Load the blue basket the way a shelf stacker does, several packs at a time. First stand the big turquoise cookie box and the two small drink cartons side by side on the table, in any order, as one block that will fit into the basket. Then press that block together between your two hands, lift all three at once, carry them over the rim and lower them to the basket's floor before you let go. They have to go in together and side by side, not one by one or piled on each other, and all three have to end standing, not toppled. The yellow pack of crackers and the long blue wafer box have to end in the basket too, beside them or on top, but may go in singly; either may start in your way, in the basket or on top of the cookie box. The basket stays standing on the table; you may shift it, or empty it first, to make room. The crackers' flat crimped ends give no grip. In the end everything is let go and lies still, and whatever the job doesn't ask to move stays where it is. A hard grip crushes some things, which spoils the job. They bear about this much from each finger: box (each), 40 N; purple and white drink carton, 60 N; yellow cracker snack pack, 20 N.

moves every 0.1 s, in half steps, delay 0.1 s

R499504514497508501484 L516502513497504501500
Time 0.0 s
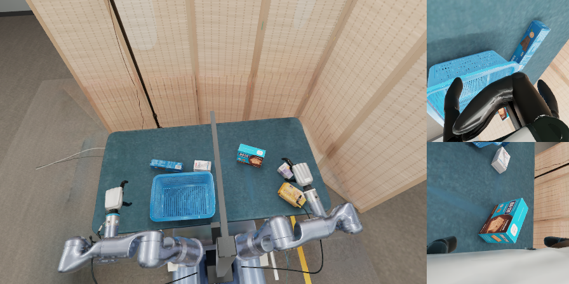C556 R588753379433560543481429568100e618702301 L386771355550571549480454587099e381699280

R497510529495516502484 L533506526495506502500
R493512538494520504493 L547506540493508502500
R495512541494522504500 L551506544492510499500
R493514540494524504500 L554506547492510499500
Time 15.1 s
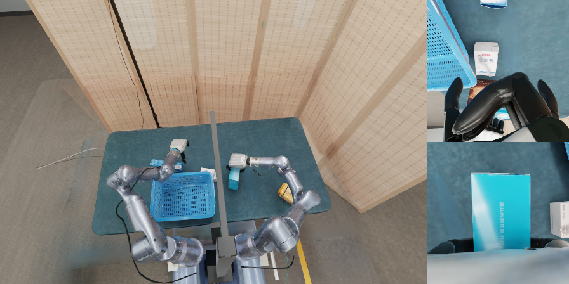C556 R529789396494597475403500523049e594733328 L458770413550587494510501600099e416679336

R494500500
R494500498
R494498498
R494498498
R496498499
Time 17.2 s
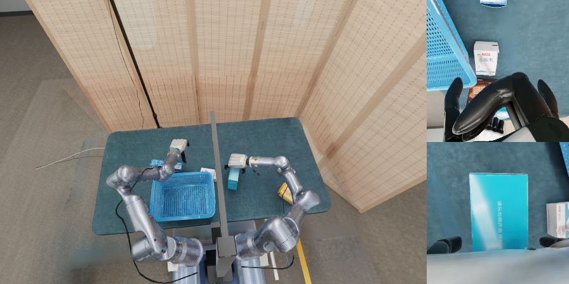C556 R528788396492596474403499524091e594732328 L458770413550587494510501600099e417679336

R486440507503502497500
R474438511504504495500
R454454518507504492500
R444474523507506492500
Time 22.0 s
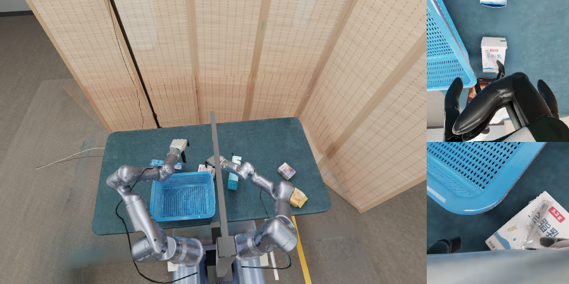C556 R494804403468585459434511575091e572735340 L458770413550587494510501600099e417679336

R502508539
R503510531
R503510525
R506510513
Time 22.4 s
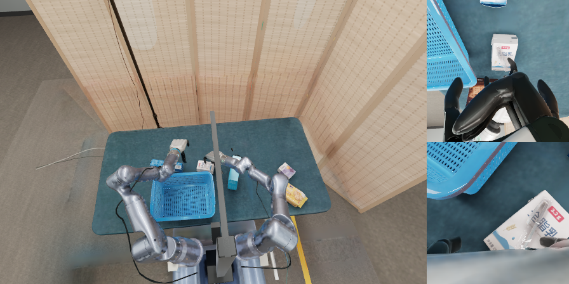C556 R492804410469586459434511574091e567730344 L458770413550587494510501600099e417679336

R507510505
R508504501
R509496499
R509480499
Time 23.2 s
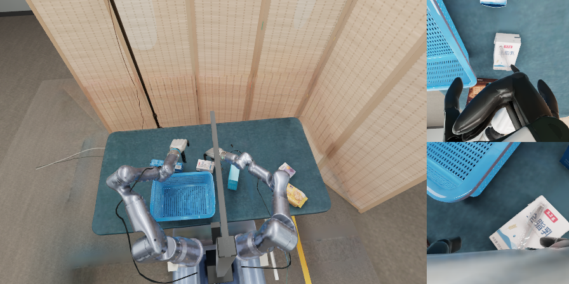C556 R493794410469586458435513575091e569725346 L458770413550587494510501600099e417679336

R503490503
hold
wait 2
R507472498498502499496 L504506501
R512444498496506499500 L507510503
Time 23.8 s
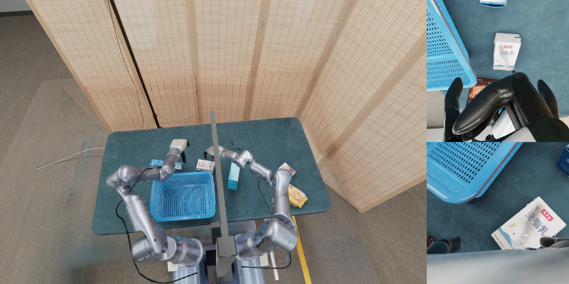C556 R494792410470585458435514575091e571722347 L458770413550587495510501600099e417680336

R532436506497514497500 L512514503
R549450506495520496500 L513514505
R566470507492524493500 L513516505
R572482507492526493500 L511516504501500503500
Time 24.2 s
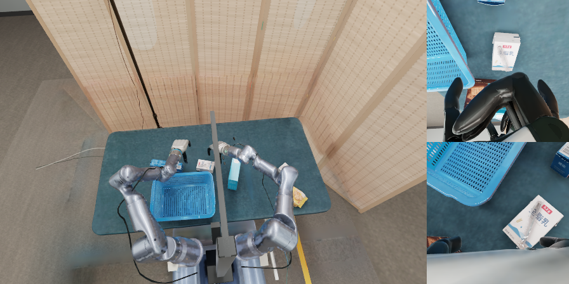C556 R502781411465584458446519582091e575717347 L460773414550586494510501600099e418682337

R572492507490528494500 L511518504
R572496507490528494500 L513518505
R571496506490528494500 L513520505
R571496505490528494500 L515520506
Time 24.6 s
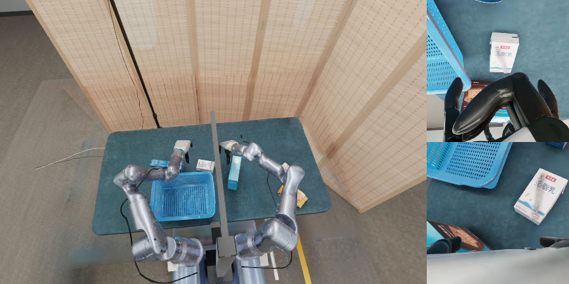C556 R515780412460582459464527589091e579713347 L463776415549587495509500600099e421685339

R571496505490528494500 L516520504
R569496504490528494500 L514520503499498502500
R569496506489530496500 L514520503
R571496505489530496500 L514520503
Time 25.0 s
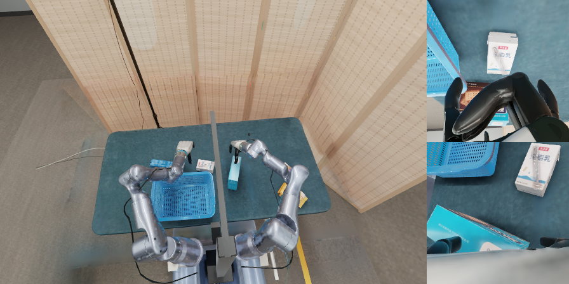C556 R529779413455581461484535592091e582710346 L466779416549587495509501600099e424688341

R571498505490530494500 L512520503
R569498504490528494500 L512522503
R568498503491528494500 L514520503
R566500500491528494500 L514520501499502502500
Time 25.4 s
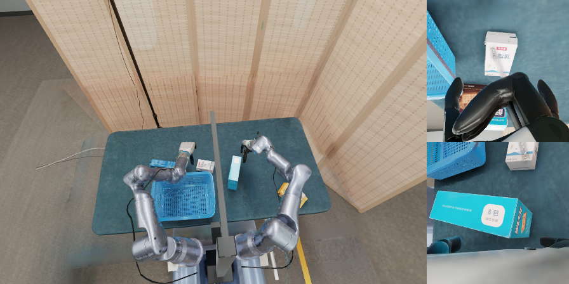C556 R543779414451580466504542591091e583708346 L468783417549587495508501600099e427692342

R569506499494526493500 L513520501
R569510499498526493500 L513522501500502500500
R570512498501524492500 L513522501
R571516496502524490500 L513522501500502500500
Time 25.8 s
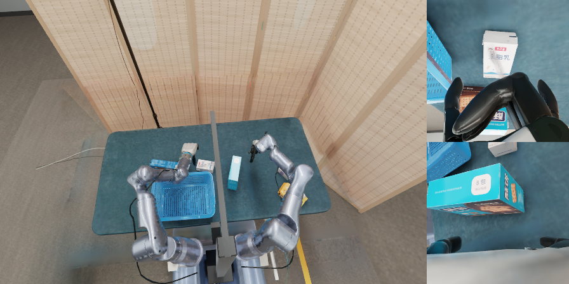C556 R556781414449581473523543587091e586707345 L471787417548587495510501600099e429695343

R569520493506522490500 L512524498
R568522492509520488500 L512524498500504500500
R568524490510520487500 L510524497
R568526490511520487500 L510522497500504500500
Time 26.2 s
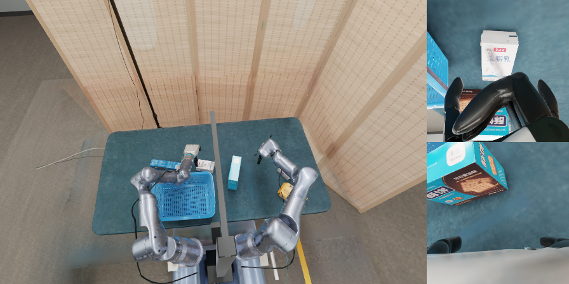C556 R569785413451586487540536585091e590709342 L474791417548588494512500599099e430699344

R566528490511518487500 L510522496
R565532487510518487500 L510524497499502497500
R563530488510518487500 L510524496499504497500
R561530488511518487500 L510524496
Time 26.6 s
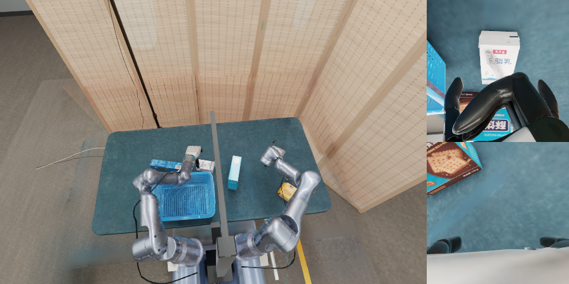C556 R582790411458591501554525581091e594713338 L476795417549587493514500599099e431703344

R563530488511518487500 L512522496500504500500
R563532488510518487500 L512522496
R563530488511520487500 L510520496498502499500
R556528488511518489500 L508516497499502497500
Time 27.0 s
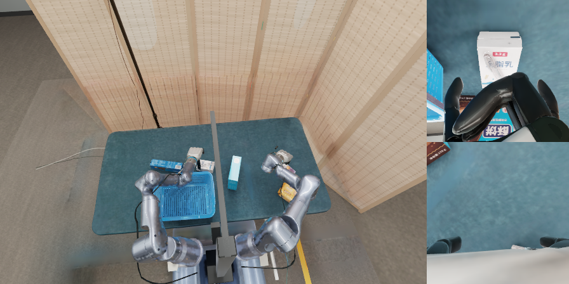C556 R594795410466593515566512574091e595718336 L478799416548587492516500599099e432706344

R538520491506512491500 L503510497
R531516493505510493500 L501510496
R527514496504508495500 L503508497
R529514492504508495500 L503508499500502500500
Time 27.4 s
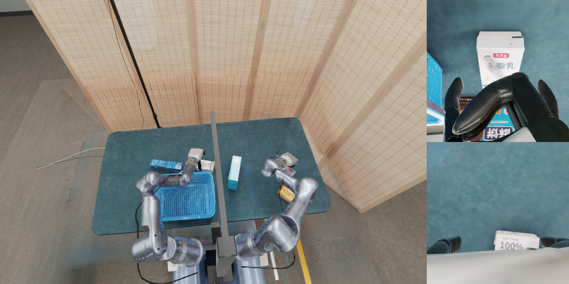C556 R602799409473594521573506569091e594722335 L479800416549587491517500599099e433708343

R524512494504508495500 L502506501
R517512494501506496500 L501506498
R514510497501504496500 L501506496
R512508498503504497500 L501506496
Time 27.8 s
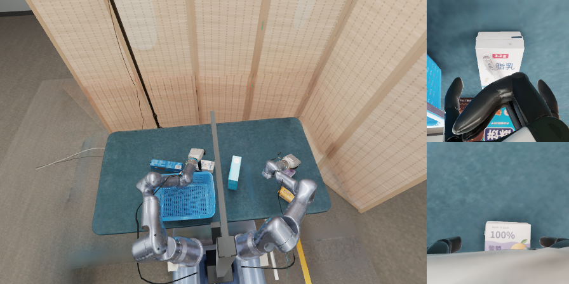C556 R606800408477594525576502565091e594724334 L479801416549587491518500598099e433709343

R512508496 L503508499
R515508495501504498500 L503508499
R514508497503506499500 L503506499
R505506498 L501504498
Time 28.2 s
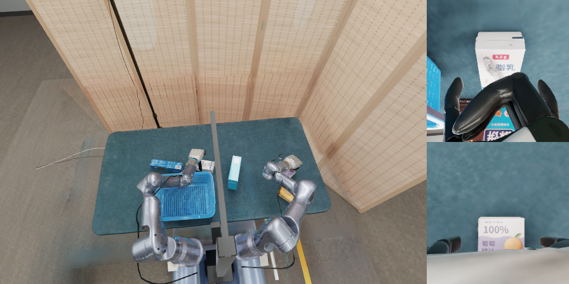C556 R609802408478594527578500563091e594725334 L480802416549587491518500598099e433710343

R499504497
hold
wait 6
R500506500 L500506500
R500512500 L500512500
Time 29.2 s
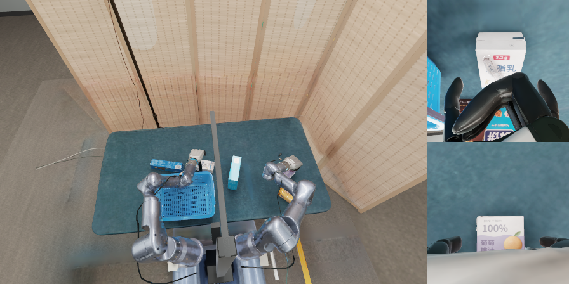C556 R609802408478594527578500563091e593726334 L480802416549587491518500598099e433710343

R500516500 L501516498
R502514501 L500514500
R499514502 L500514500
R499514502 L500514500
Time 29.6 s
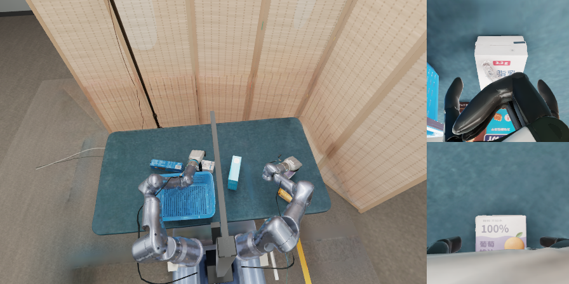C556 R609805407479594527578500562091e592728333 L480805416549587491518500598099e434713343

R499514502 L501516498
R499514502 L500514500
R499514502 L498514499
R497514503 L498514499
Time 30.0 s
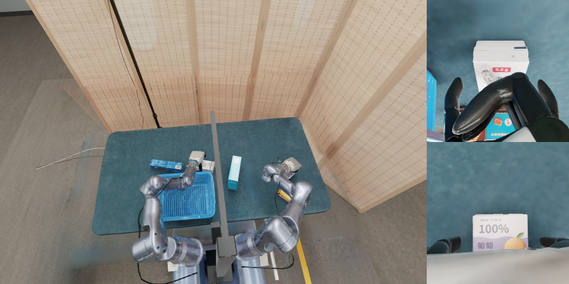C556 R609808407479594527578500562091e591729333 L480808416549587491518500598099e435716342

R499514504 L498516499
R499514504 L500516500
R499514502 L500516500
R497514501 L500514500
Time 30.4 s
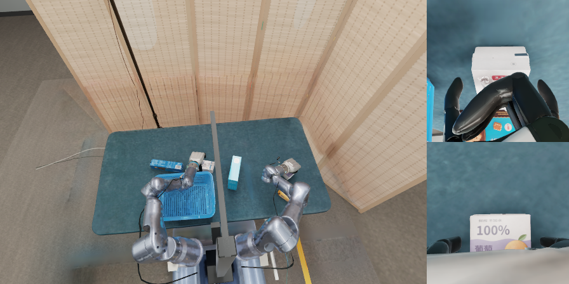C556 R609811407479594527578500562091e590731333 L480811416549587491518500598099e436718341

R497508501 L498508499
hold
hold
hold
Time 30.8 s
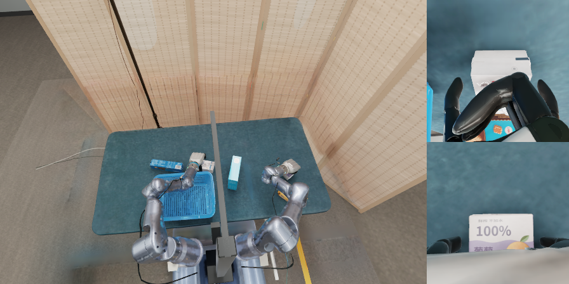C556 R609812407479594527578500562091e589732333 L480812416549587491518500598099e436719341

hold
hold
hold
R500500500500500500460 L500500500500502500460
R500500500500500500460 L500500500500502500460
